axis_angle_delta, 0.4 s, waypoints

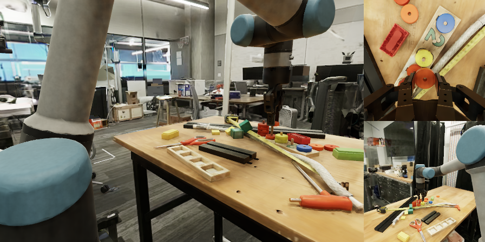R 605 5 84, 0 0 -100, -98 -19 0, 33. Camera -15 -306 218, 62 76 -21, 77 -64 -2

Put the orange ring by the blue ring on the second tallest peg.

position: 2.2 1.2 -0.4; rotation: -0.01 0.03 -1.00 11.1; gripper: 0.0
